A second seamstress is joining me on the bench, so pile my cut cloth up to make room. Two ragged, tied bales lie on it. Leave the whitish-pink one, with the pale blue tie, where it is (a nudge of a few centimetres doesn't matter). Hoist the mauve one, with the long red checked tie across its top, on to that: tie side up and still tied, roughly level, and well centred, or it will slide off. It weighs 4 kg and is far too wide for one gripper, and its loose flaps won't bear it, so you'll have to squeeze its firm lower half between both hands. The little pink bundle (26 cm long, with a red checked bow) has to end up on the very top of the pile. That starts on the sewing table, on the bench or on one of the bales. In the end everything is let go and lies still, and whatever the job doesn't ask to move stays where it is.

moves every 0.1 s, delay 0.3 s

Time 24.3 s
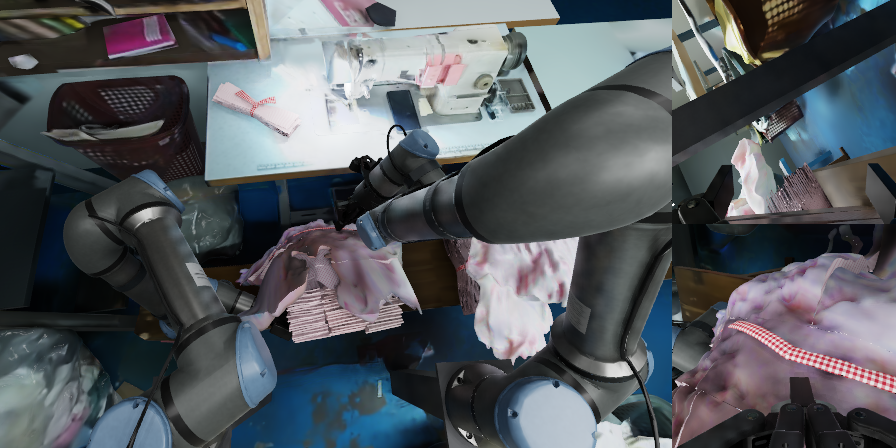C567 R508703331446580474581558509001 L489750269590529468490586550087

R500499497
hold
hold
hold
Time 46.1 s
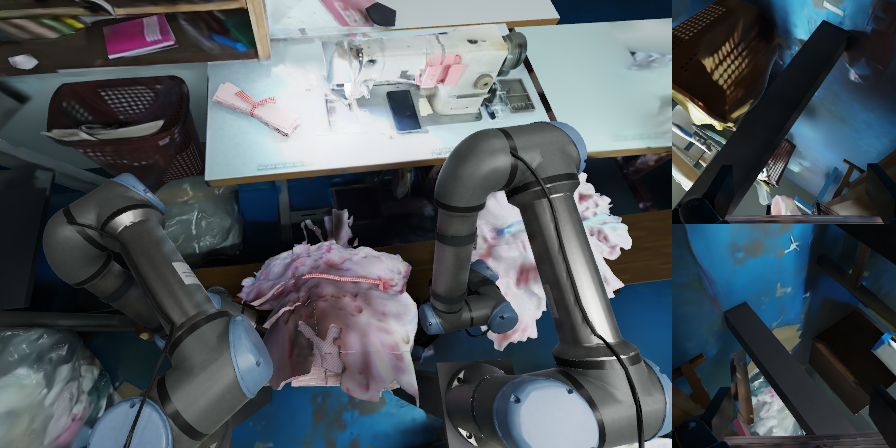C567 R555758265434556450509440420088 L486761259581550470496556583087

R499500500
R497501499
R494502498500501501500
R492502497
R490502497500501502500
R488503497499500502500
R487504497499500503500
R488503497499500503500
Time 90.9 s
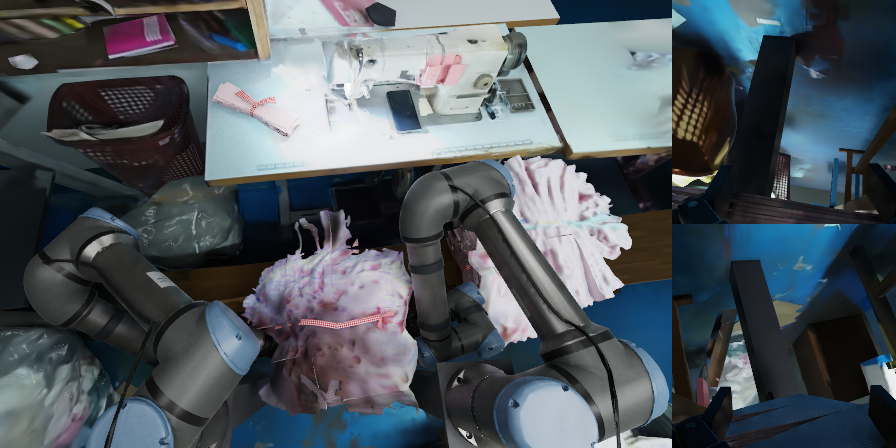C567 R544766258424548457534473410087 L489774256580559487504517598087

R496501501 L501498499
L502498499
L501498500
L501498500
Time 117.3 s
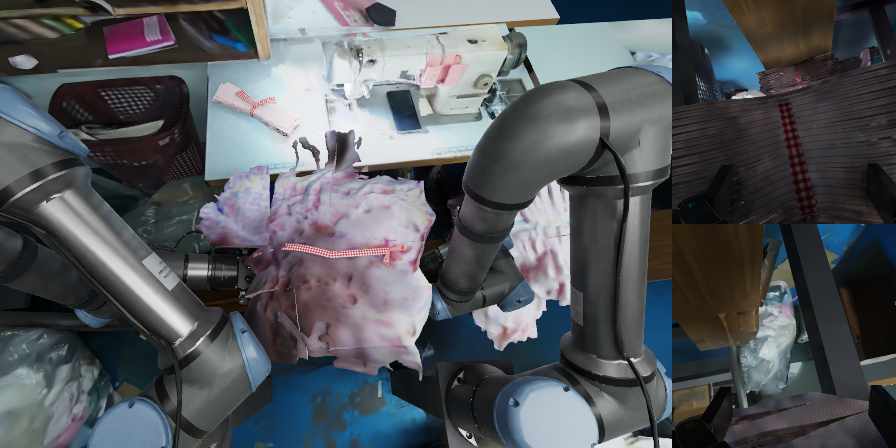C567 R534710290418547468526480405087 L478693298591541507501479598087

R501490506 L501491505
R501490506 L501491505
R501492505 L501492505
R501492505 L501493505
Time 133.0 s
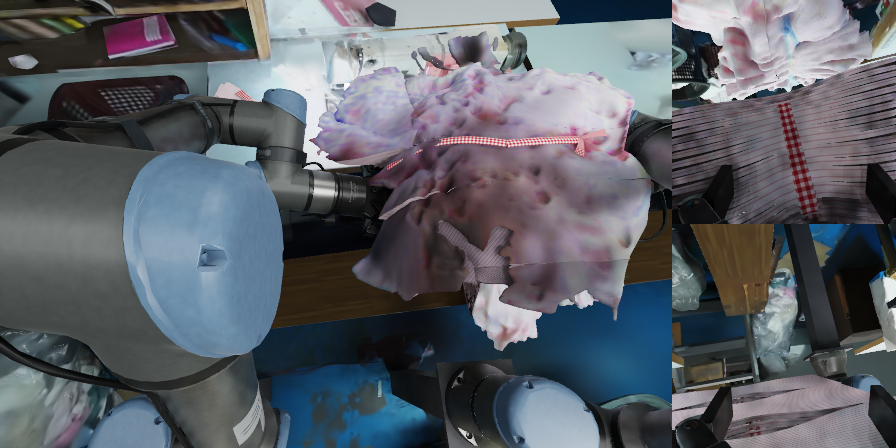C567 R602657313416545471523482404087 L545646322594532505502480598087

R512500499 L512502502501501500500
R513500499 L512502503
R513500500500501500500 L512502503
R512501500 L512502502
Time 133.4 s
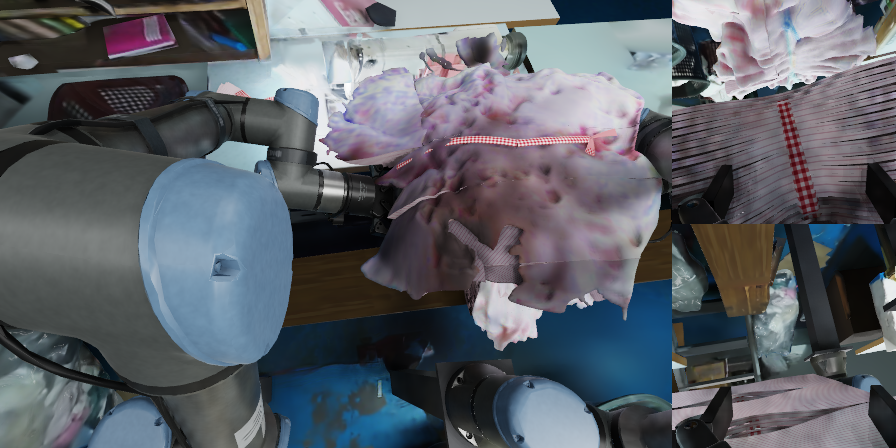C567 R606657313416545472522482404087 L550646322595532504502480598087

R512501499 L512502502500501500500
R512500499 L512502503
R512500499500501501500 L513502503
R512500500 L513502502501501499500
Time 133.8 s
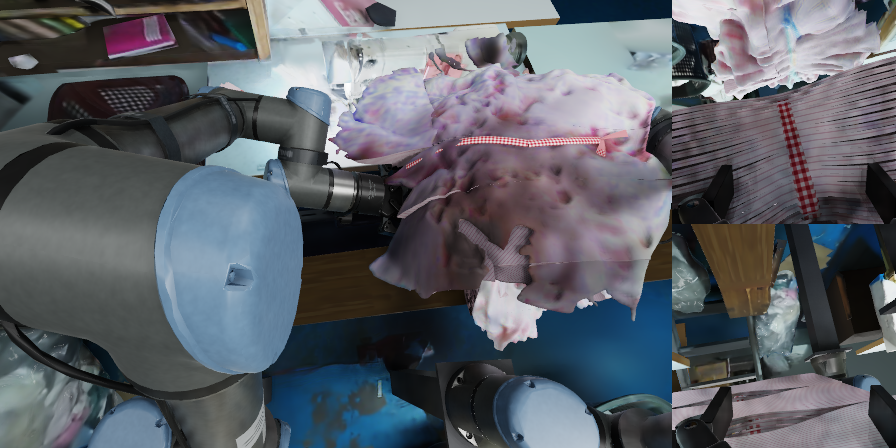C567 R611657313415545473522482404087 L554647323595532504503480598087

R512501499 L512502502
R512500499 L512502502
R512501499499501500500 L512501501
R512500499 L513502503500501500500
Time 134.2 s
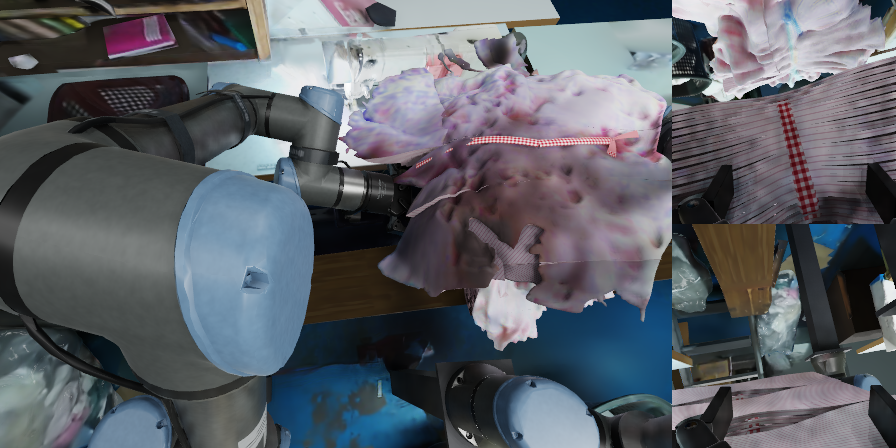C567 R615657313415545473521483404087 L559648323595531502504480598087

R512501499 L512502503
R512500499500501500500 L513502503
R512501499 L512502502
R512500499 L513502502501501500500
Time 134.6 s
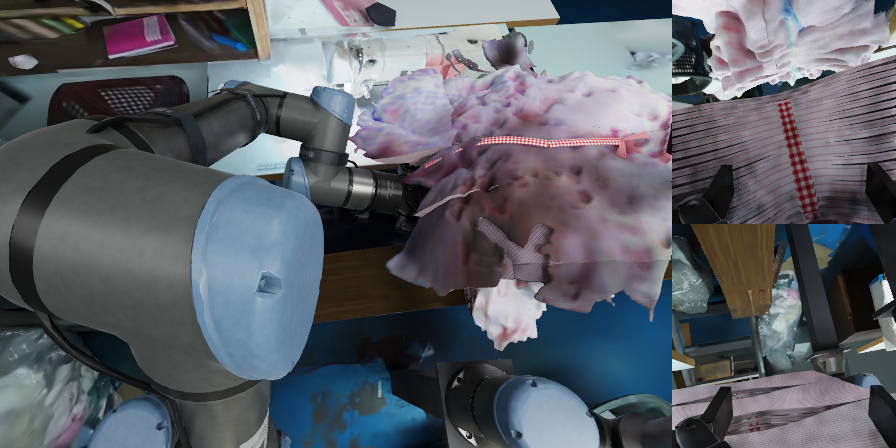C567 R619657312414545474520482404087 L563648324595531501505480598087

R512501499500501501500 L512502503
R512501499 L512502503
R511501499 L512503502500501500500
R511500499 L513502503
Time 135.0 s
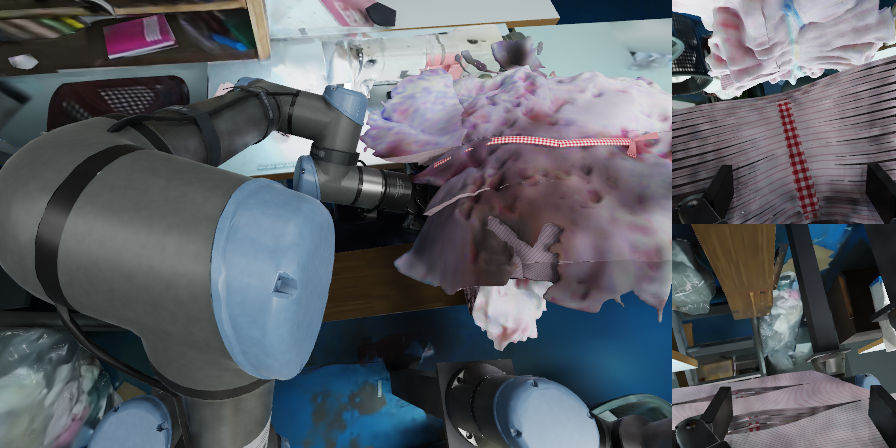C567 R623657312414545475519482403087 L567649324595531500506480598087

R512500499 L513502503
R512501500500501500500 L513502502
R511501499 L513503503501501499500
R511501499 L512503503
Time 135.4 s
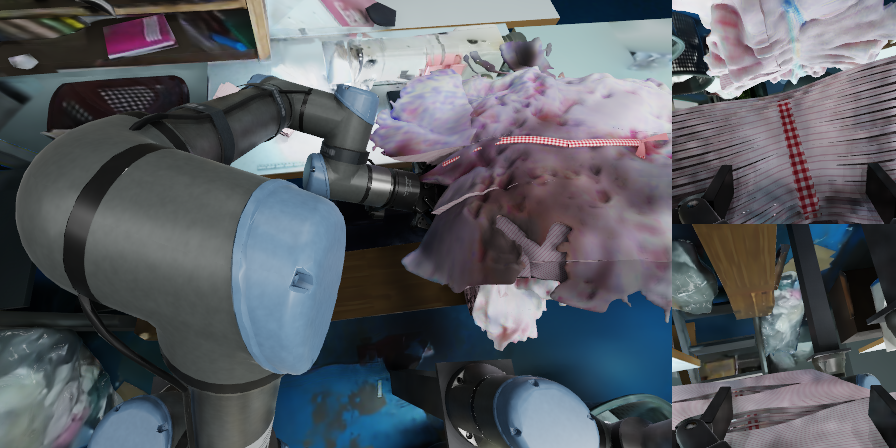C567 R628658312414544476518483403087 L572649325595531499507480598087

R511501499500501501500 L512502504
R512501500 L513501503
R512501500 L513502504500501500500
R512501500 L512502504
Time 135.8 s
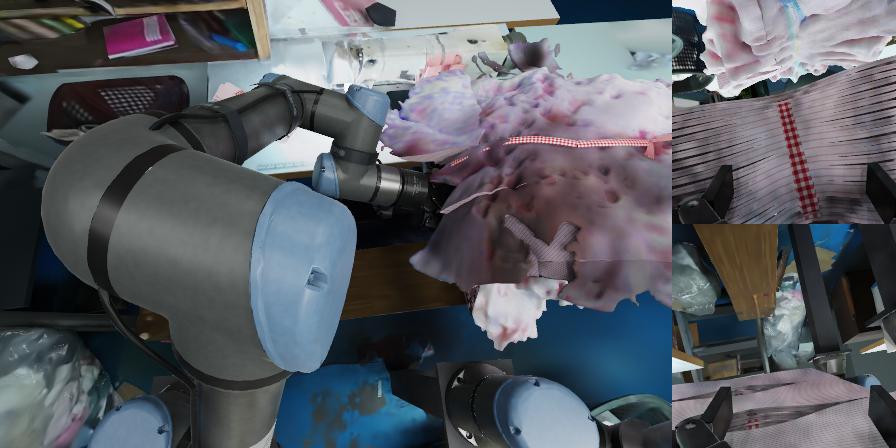C567 R632658312413544477517483403087 L576650325595530498508480598087

R511501499499501500500 L512503503
R512501500 L513502503
R512501500 L513502504501501499500
R511501501 L513502504
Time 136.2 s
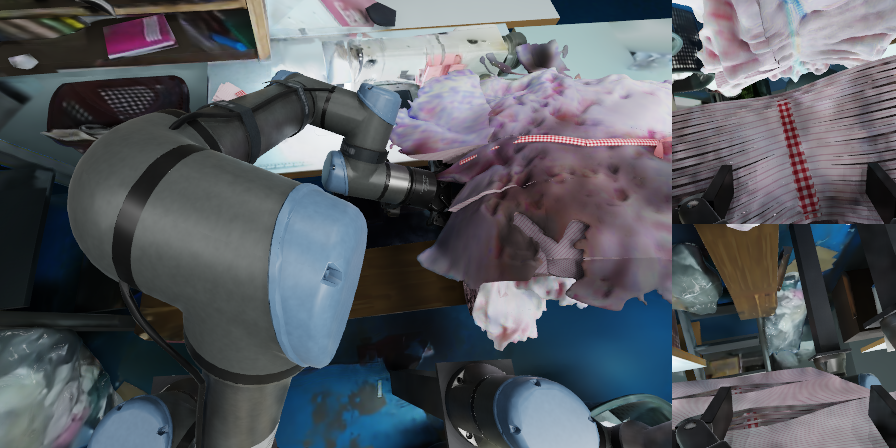C567 R636659312413544478516483403087 L580651326595530497509481598087

R511501500500501500500 L512502504
R511502500 L513502503
R512502500 L513503504501501500500
R512502500 L513503505
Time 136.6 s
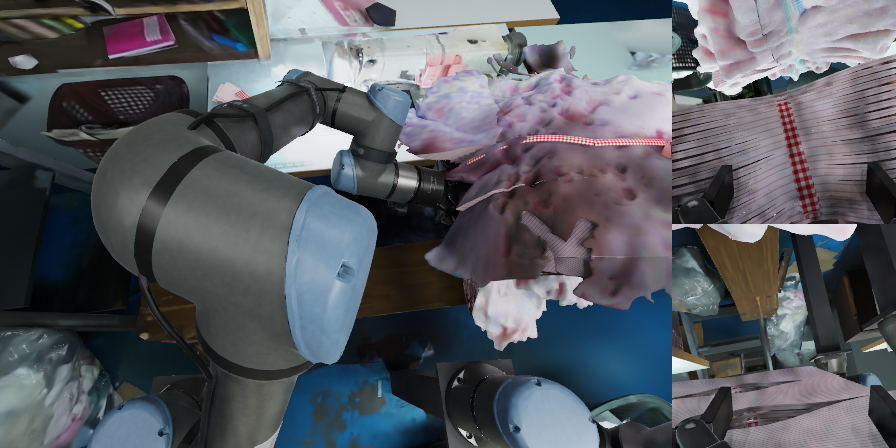C567 R640659313413544478515482403087 L585652327596529496510481598087

R511501500500501500500 L513503505
R511501500 L512502504500501500500
R511502501 L512503504
R511502501 L512502504
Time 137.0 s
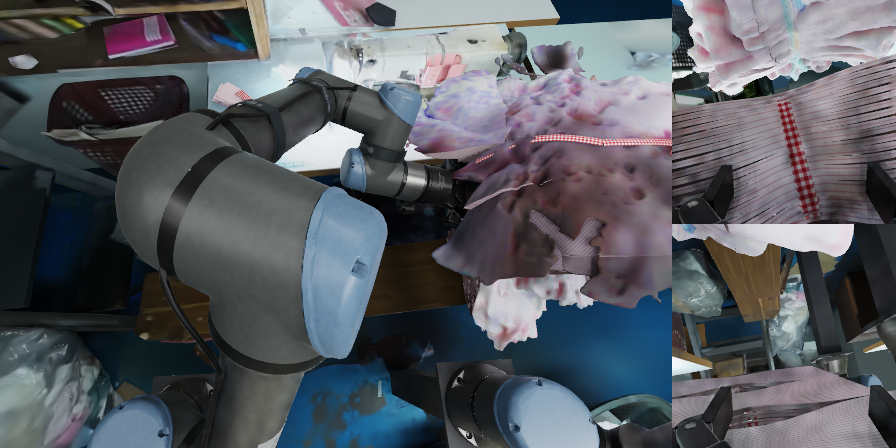C567 R645660313413544479514483403087 L589653328596529495511480597087

R507501500 L509502502
R506501500499501500500 L508501503
R506501500 L507502503501501499500
R508501500 L509502503
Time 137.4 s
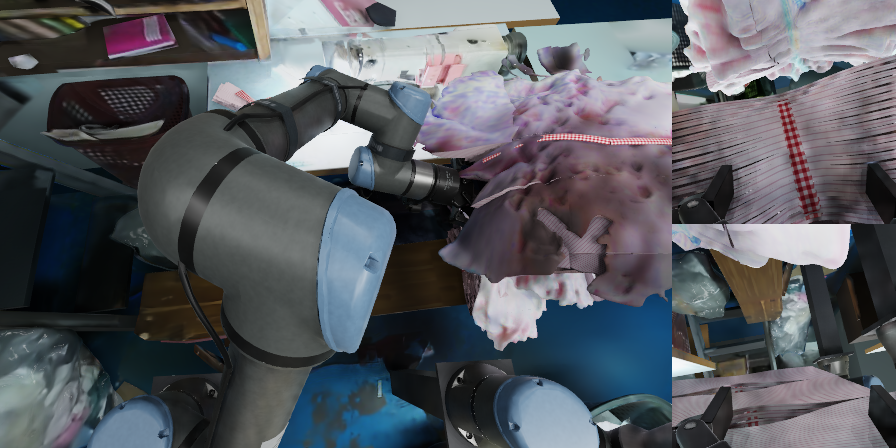C567 R649661314412544480513483402087 L593654329596529494511481598087

R507501500 L508501503
R506501500 L508501502
R505501500 L507501503
R505501499 L506501503
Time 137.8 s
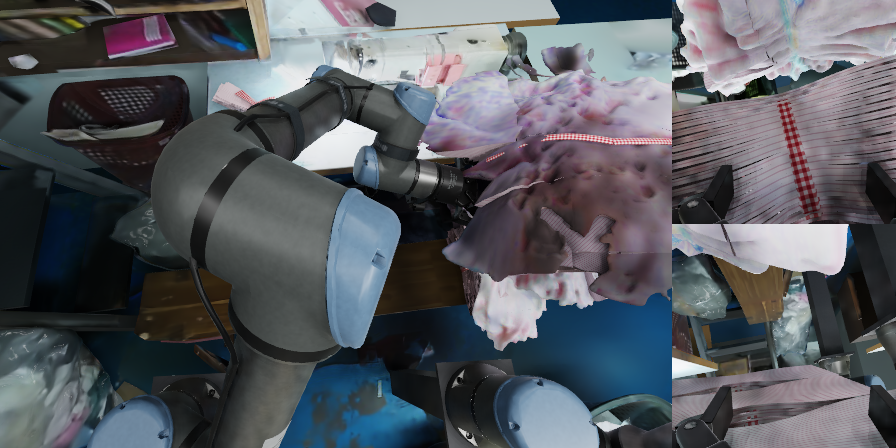C567 R651661314412544481513482402087 L595654329596528494512481597087

R503500499 L505501502
R503500499 L504501502
R503500500500501501500 L504500502
R503501500 L505501503
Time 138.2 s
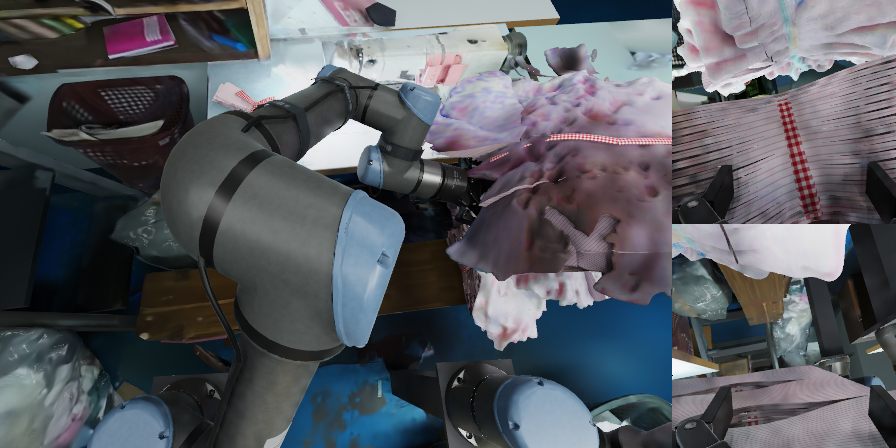C567 R653662314412544481513482402087 L597655330596528493512481597087

R503501500 L505501503
R503500499 L504500503
R502500499 L504500502
R502500499 L503500502
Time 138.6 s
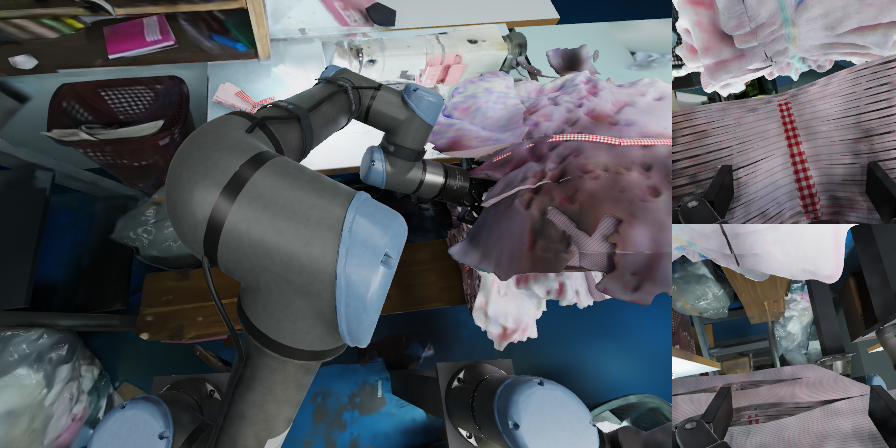C567 R654662314412544482512483402087 L599655330596528493512481597087

L503500502
R502500500 L503500502
R502500499 L504500502
R503501500 L504500503501501500500
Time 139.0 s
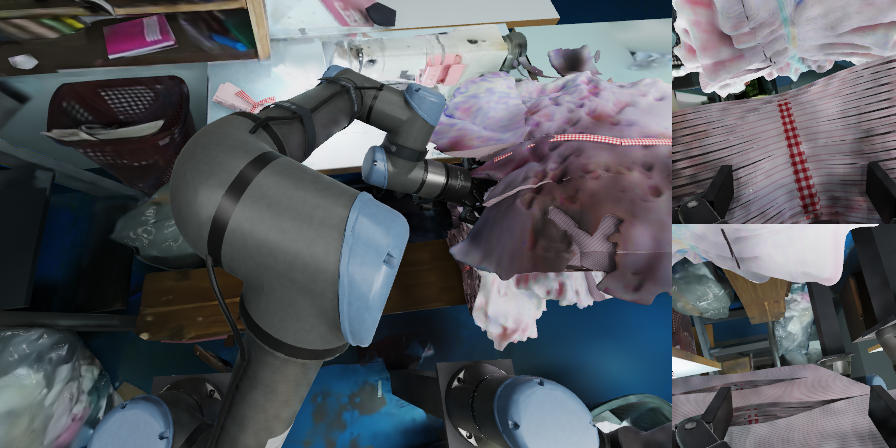C567 R655662315412543482512483402087 L599656330596528493512481597087

R503501499 L504500503
L503500502
R501500499 L503500501
R502500500 L503500501
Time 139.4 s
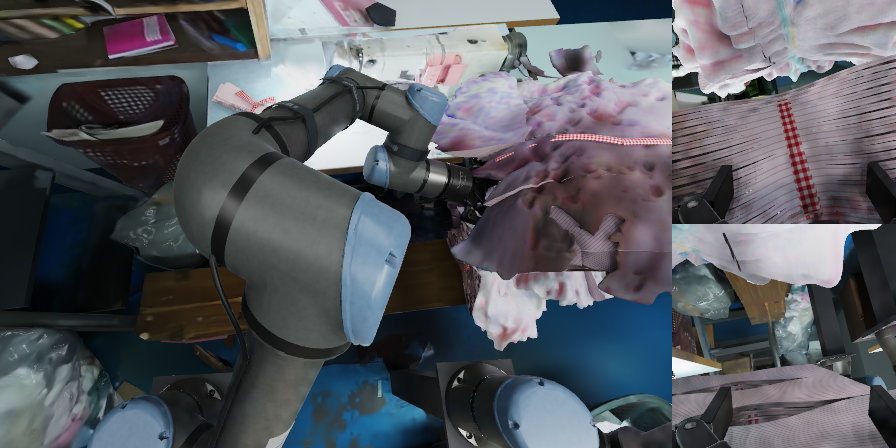C567 R656662315412544482512483402087 L600656331596528493513481597087

L503500501
L502500501
L502500501
L502500502
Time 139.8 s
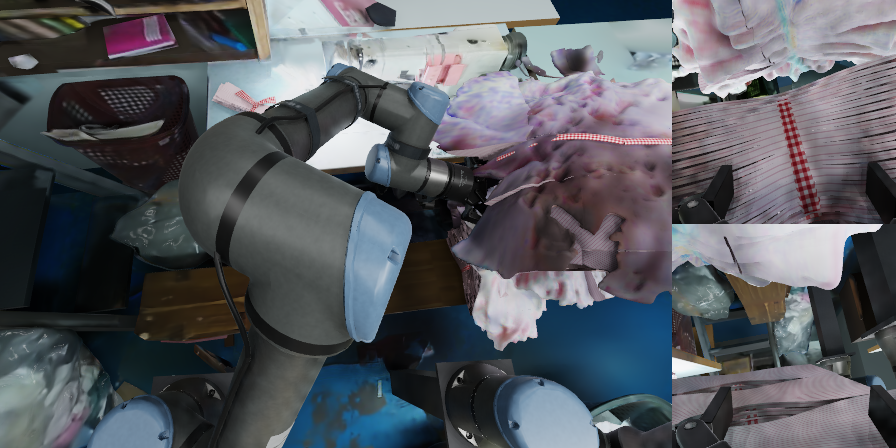C567 R657662315412543482512483402087 L601656331596528492513481597087

L502500501
L502500501
L501499501
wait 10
R500500499
R501500499 L502499501
R502500499500501500500 L503500501
R504500500 L505500502
R505500501501502500500 L506500503
R506500501 L507500504
R507500501501502500500 L508500503501501499500
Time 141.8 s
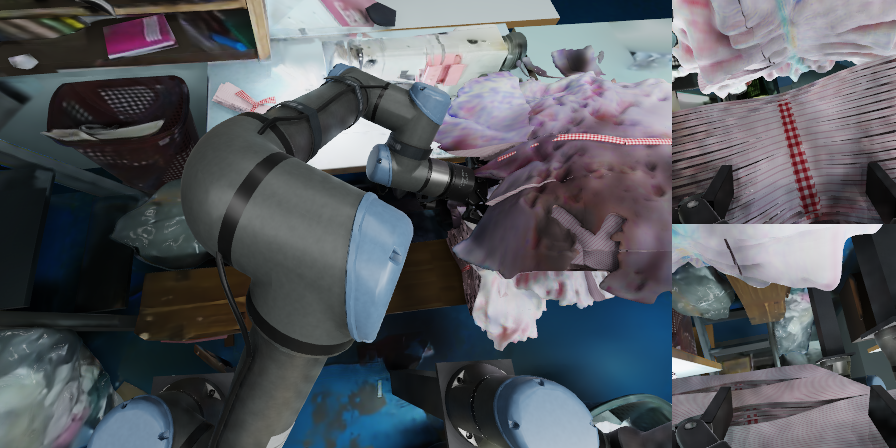C567 R657663315412543482511483402087 L602656331596528492513481597087

R508501501501502499500 L509501504
R508501501501503499500 L510501503
R509501502 L510500503
R509501502501502500500 L510500504
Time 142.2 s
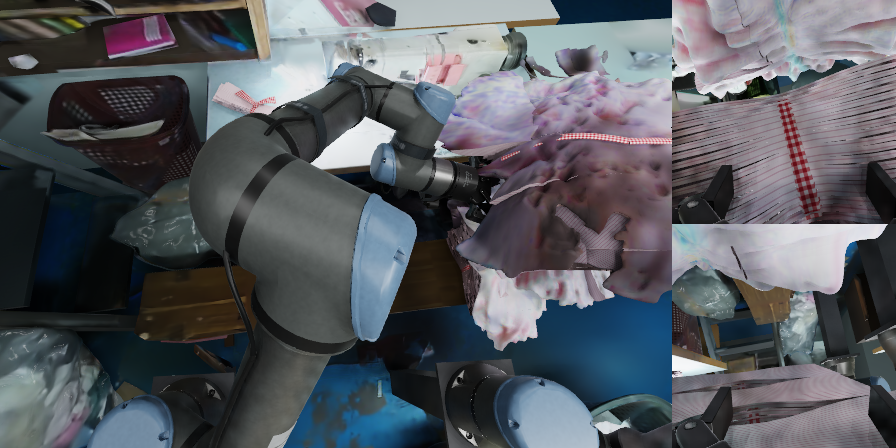C567 R659663315412544484509484402087 L604657332596528492514481597087

R509501502501502500500 L510500504
R509501501501503500500 L510501504501501500500
R509501502 L510501504
R509501502501503500500 L510501504
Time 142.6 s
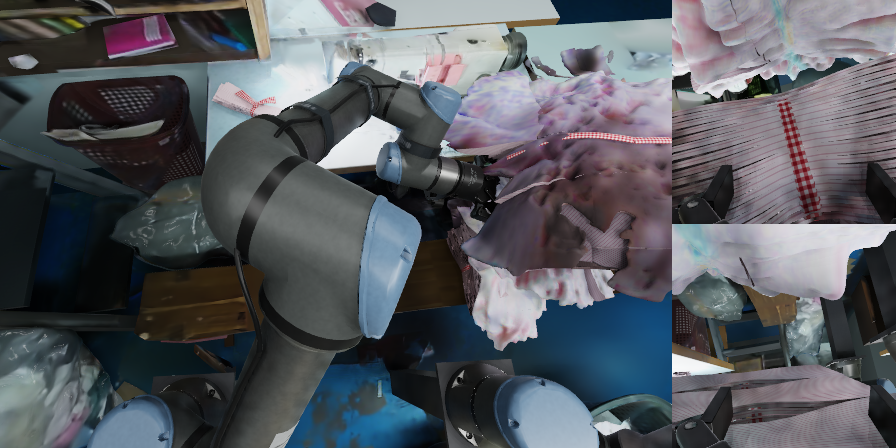C567 R663663316411545488506485401087 L607657332596528491514481597087

R509501501 L509501503
R509501501501503500500 L510501504502501499500
R509501502 L509501504
R509501502501502500500 L510500504
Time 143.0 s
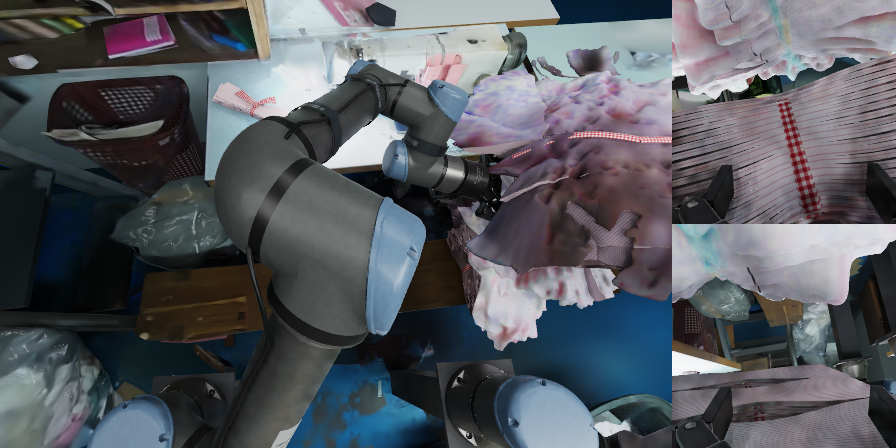C567 R666664317411545491503486401087 L611657333596528490515480597087

R509501502501502500500 L510500503
R509502501502503500500 L510501504
R508502501 L510501504
R509502502501502500500 L510501505
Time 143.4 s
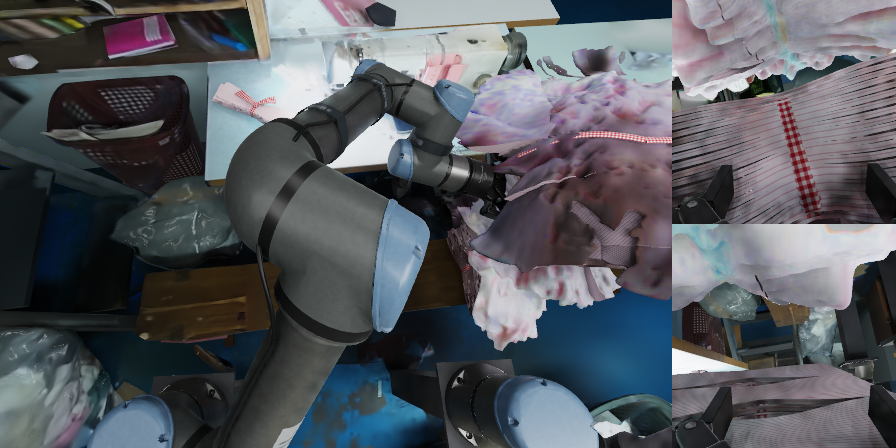C567 R669664318411545494501488401087 L614658334596527490516479596087

R509501502 L510501505501501500500
R508501501501502500500 L509501505
R505501500 L506500503
R505501501 L506500502
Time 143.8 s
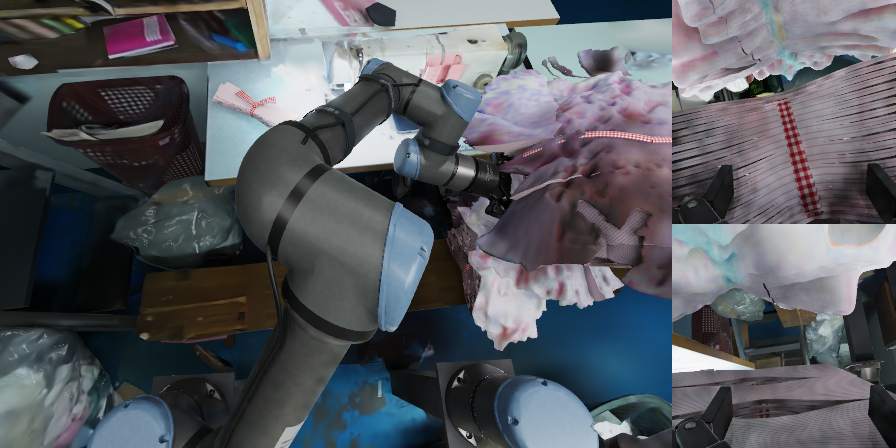C567 R672665318411546497498489401087 L617659335596527490516479596087

R505501501500501500500 L506500503
R506501501 L507501503
R505501501500502500500 L506501503
R505501501 L506500503
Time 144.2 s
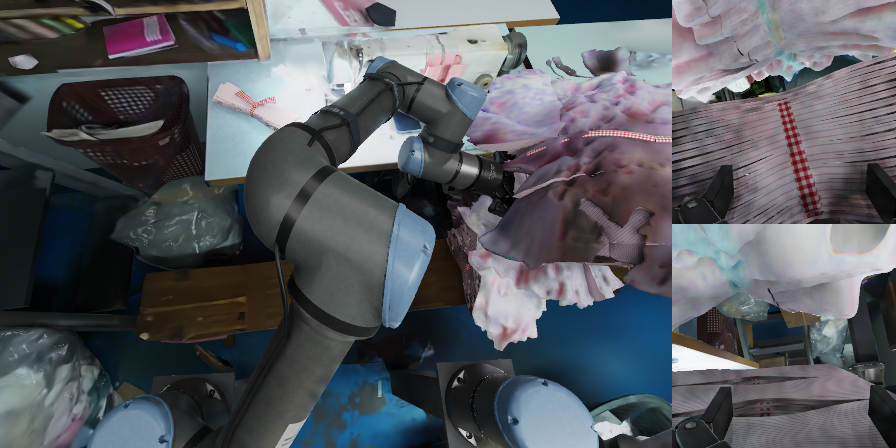C567 R674665319411546499496490401087 L619659336595528489517479596087

R504500501 L506500503502501500500
R504501500501501500500 L505500503
R502500500 L504500502
R502500500 L503500501
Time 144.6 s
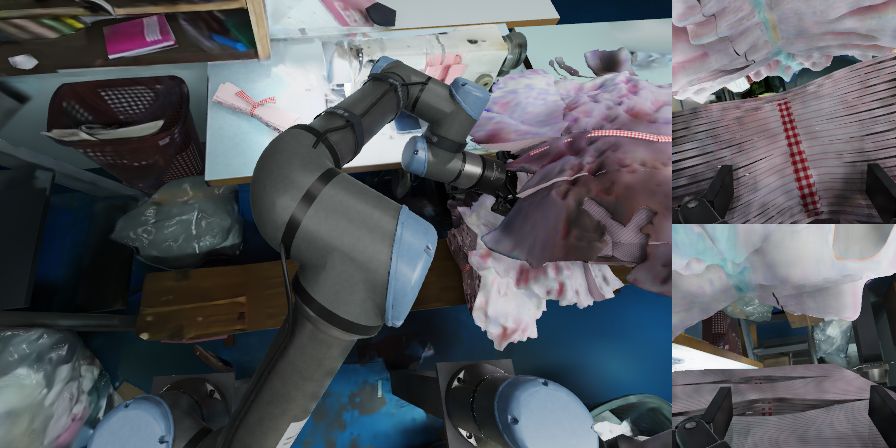C567 R676665319411546501494490401087 L621660336595528489518479596087

R502500500 L504500502
R503501500 L504500502
R503501500 L504499502
R502500500500501500500 L504499502
